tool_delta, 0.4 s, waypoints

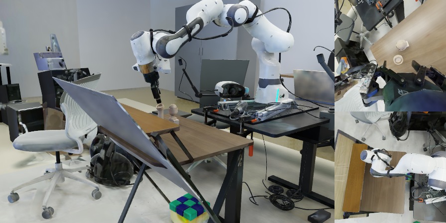R -40 255 1408, 27 90 34, 6 34 -94, 89. Camera 391, 0 22 97, 100 0 0

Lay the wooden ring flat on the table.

R495504518501503501500
